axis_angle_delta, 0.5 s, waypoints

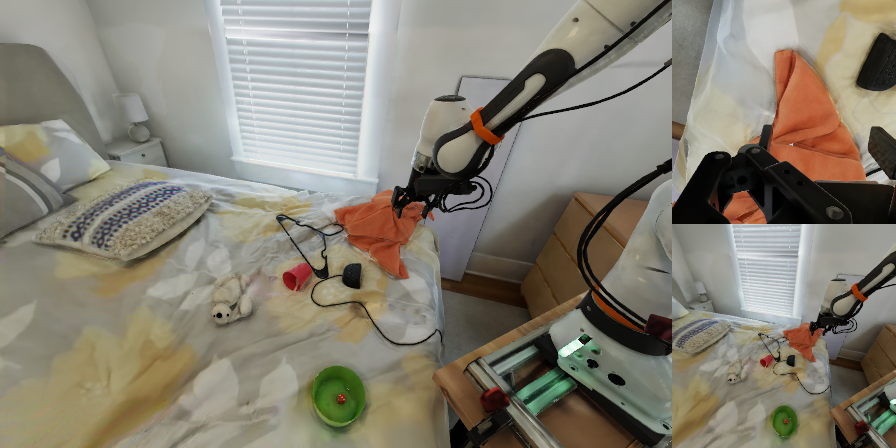R 469 141 234, 12 -1 -99, 32 95 3, 79. Camera -63 657 667, 75 -36 -56, -42 -91 3

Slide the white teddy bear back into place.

position: 0.5 15.0 -1.6; rotation: 0.85 -0.33 0.42 5.8; gripper: 7.3
